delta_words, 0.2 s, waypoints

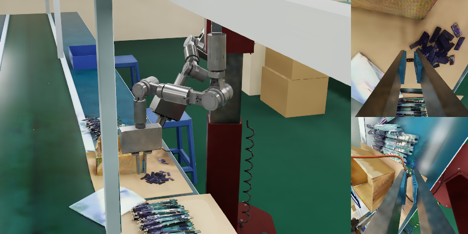R -83 783 1956, -44 87 -21, 71 48 51, 8. L -122 798 1631, 0 100 0, 96 0 30, 13. Base. Camera 845, 0 34 94, 100 0 0

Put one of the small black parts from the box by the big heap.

R right 0 tipaway 0 close 6 L down 10 away 1 close 6 B500500500
